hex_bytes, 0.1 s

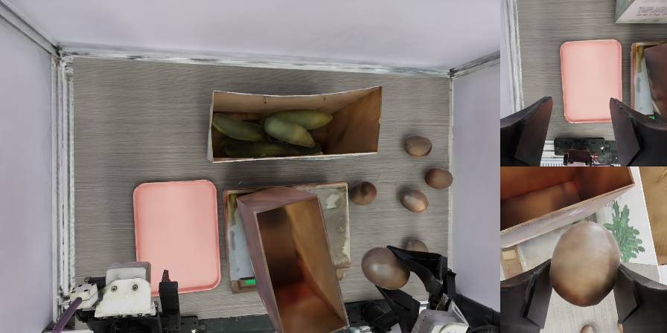R 314 469 -180, -72 61 32, 17 -29 94, 60. L -85 472 -170, 0 75 66, 100 0 0, 65. Camera 852, 17 99 -1, 99 -17 0

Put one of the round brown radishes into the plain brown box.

8907D181D8258137B7C6B800800800800800800423
